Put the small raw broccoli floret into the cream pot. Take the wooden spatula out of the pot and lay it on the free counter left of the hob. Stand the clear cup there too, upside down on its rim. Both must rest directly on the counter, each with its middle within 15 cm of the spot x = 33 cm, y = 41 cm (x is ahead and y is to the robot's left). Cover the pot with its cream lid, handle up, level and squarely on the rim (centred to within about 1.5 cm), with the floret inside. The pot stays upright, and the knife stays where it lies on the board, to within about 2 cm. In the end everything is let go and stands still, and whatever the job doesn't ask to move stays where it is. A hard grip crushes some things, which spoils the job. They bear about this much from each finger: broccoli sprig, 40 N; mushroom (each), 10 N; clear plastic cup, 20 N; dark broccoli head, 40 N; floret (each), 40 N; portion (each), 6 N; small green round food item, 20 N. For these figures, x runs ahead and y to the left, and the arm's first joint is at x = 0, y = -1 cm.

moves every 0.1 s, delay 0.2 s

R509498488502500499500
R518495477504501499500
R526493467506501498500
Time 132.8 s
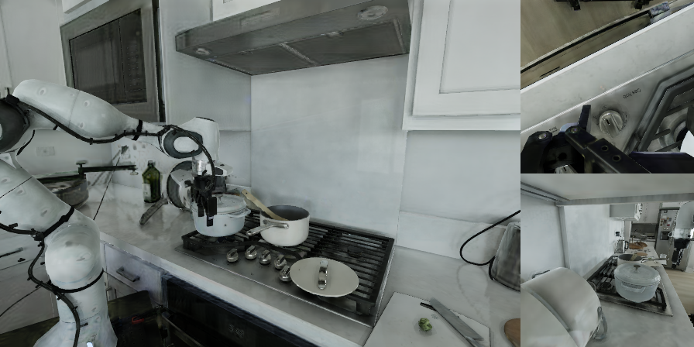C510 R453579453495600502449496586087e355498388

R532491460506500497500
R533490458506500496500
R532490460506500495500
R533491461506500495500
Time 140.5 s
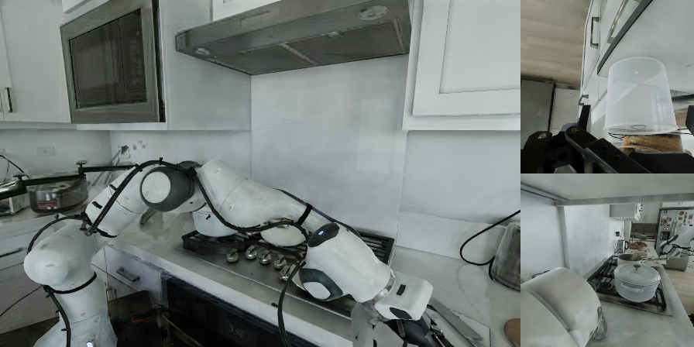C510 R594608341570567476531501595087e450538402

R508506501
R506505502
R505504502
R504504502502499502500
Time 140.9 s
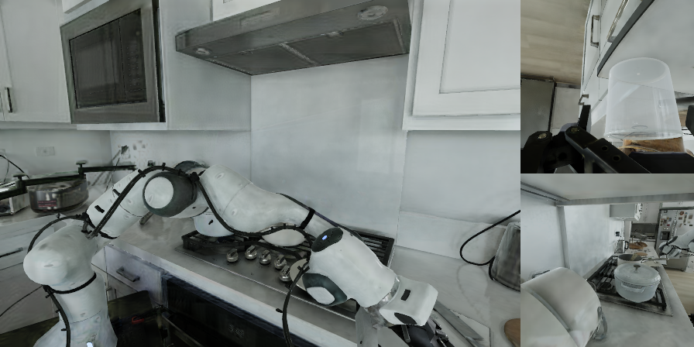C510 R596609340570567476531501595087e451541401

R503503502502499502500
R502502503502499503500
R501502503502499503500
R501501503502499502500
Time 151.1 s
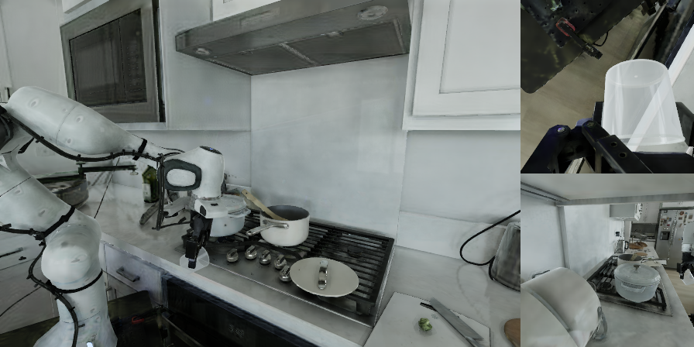C510 R448601428481598501513501599066e353499385

R448506535500509507500
R448505536501509508500
R449504536501510509500
R450504536502510509500
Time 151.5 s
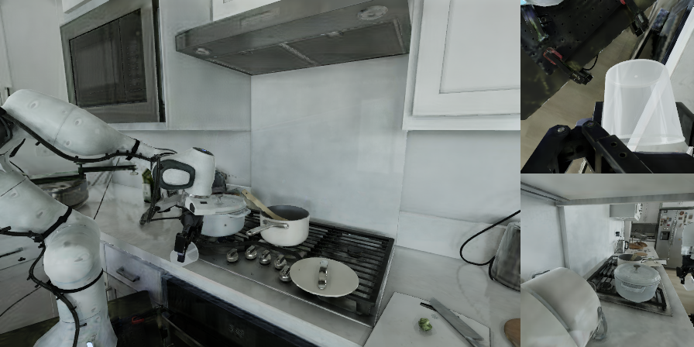C510 R437602439477597501518504598066e351500384

R452503537502511510500
R452503537503511510500
R453502537503512511500
R455501538503512512500
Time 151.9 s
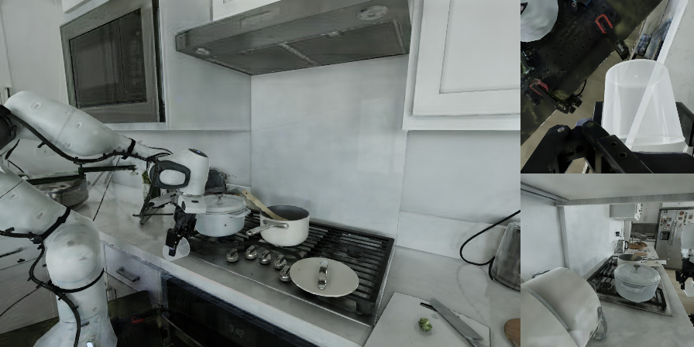C510 R427602450472596504525503597066e350501383

R456501539504512512500
R458501540504513512500
R460502541505513513500
R462502543505514513500
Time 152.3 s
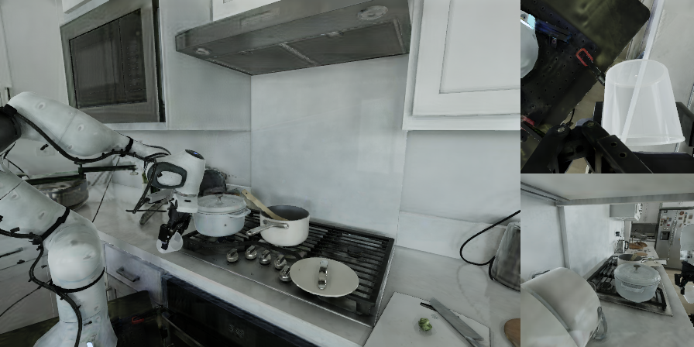C510 R417602462465593510533502594066e351500383

R465503544506514513500
R466503544506514513500
R466503544506514513500
R466502544506514513500
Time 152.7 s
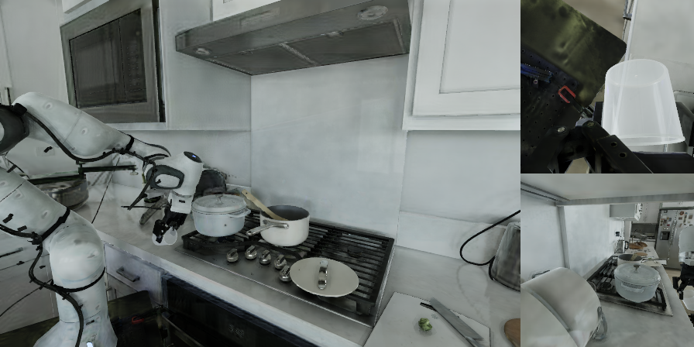C510 R408601474458589520542499591066e354499383

R468509541505514513500
R471514537505513512500
R474518531503512511500
R479517523502510509500
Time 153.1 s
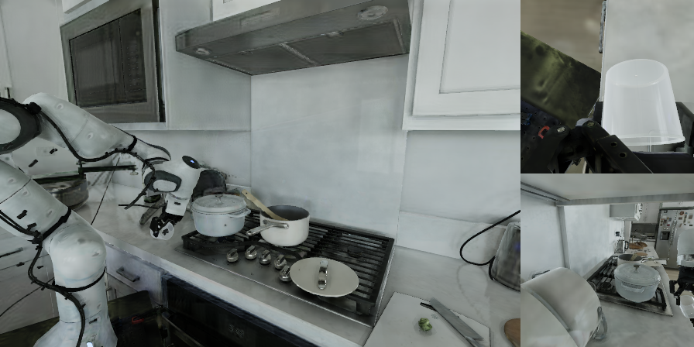C510 R401602487453583530551497586066e357498385

R484519515501508508500
R488518509500506506500
R490518505500505505500
R491516503501504505500
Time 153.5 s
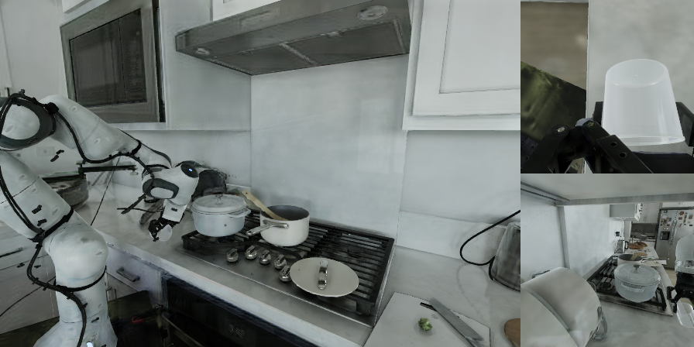C510 R397607493451580534556498583066e361496388

R491513502501504505500
R492512501501503504500
R492512501501503504500
R492511501501503503500
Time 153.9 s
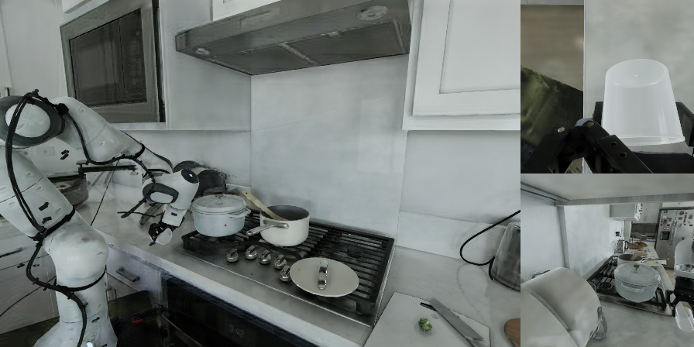C510 R397610493451580535557499582066e364495391

R492511501501503504500e502499506
R492510501500503503500e501499506
R493507501500503503500
R495505500500503503500
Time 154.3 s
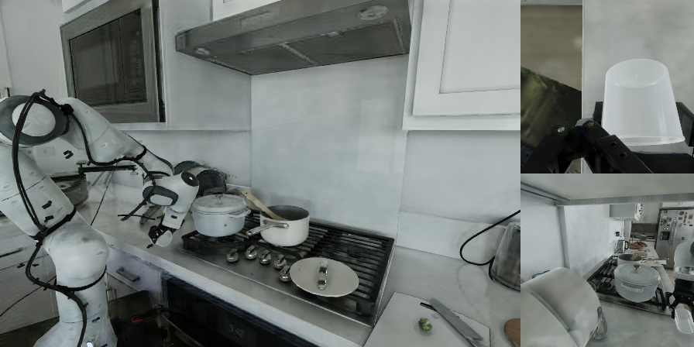C510 R396612494451579535557499582066e365495392

R496503499501503504500
R496503499501503504500
R496502499501503504500
R496502498500503503500
